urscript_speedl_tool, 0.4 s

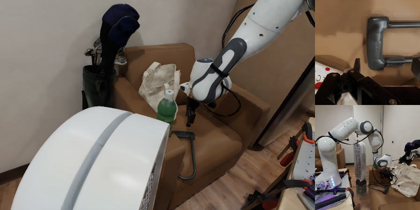R 220 568 650, 0 100 0, -8 0 -100, 79. Camera 483, 6 59 80, 100 -9 0

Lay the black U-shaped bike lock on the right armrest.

speedl(in_tool([-0.007, -0.002, 0.124, -0.01, -0.01, -0.03]), a=5)
rq_move(23)
